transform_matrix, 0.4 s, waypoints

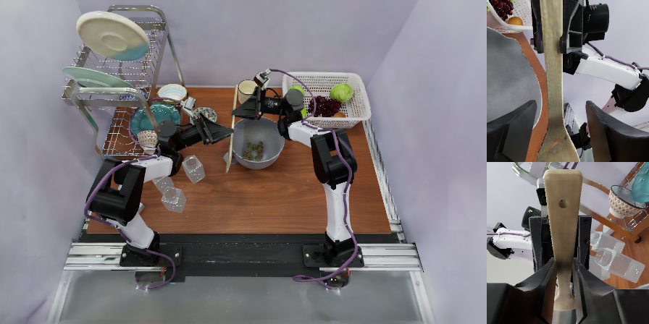R 422 26 260, 3 99 14, 45 12 -89, 18. L 357 50 239, 45 -89 8, -44 -14 88, 54. Camera -160 5 965, 48 -1 -88, 0 -100 1
right matrix: 0.895 0.446 0.027 0.422 -0.087 0.115 0.989 0.026 0.438 -0.888 0.142 0.260; gripper: 0.018
left matrix: 0.773 -0.444 0.453 0.357 0.438 -0.143 -0.888 0.050 0.459 0.885 0.084 0.239; gripper: 0.054

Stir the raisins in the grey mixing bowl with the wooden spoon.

right matrix: 0.807 0.589 -0.034 0.415 -0.041 0.114 0.993 -0.009 0.589 -0.800 0.117 0.307; gripper: 0.000
left matrix: 0.620 -0.524 0.584 0.368 0.448 -0.374 -0.812 0.073 0.644 0.765 0.002 0.239; gripper: 0.055
